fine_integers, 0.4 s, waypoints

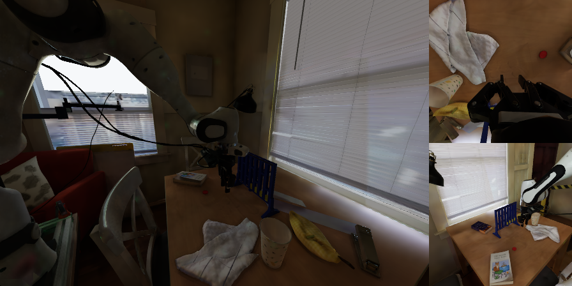R 587 -188 124, 0 3 -100, 45 89 3, 46. Camera 196 -511 453, 69 69 -24, 71 -71 0
58686,-18848,12368,-7315,-30491,-463,4619

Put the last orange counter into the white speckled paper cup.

60375,-4379,5840,-7489,-30413,-36,4587
